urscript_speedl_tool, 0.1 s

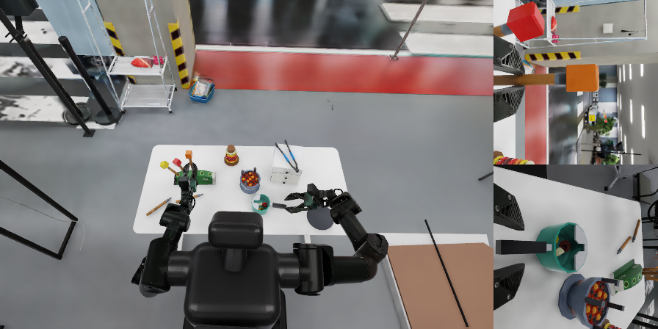R 234 1252 582, -81 57 13, 16 0 99, 44. L -273 1172 774, -4 9 99, 100 0 4, 14. Camera 1339, 2 83 55, 100 -2 0

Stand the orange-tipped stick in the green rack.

speedl(in_tool([0.000, 0.000, 0.000, 0.00, 0.00, 0.00]), a=5) # right
rq_move(135) # right
speedl(in_tool([-0.028, -0.005, 0.003, 0.00, 0.00, 0.00]), a=5) # left
rq_move(255) # left
